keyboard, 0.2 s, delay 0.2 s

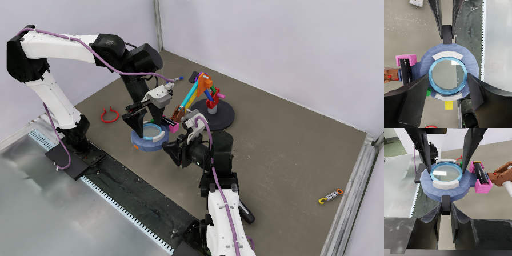R -70 583 473, -78 6 62, 63 16 76, 16. L -129 561 526, 41 77 -49, -62 -16 -77, 69. Camera 776, 0 73 68, 100 1 0

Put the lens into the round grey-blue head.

R> x16 L> a1 f1 s1 x36
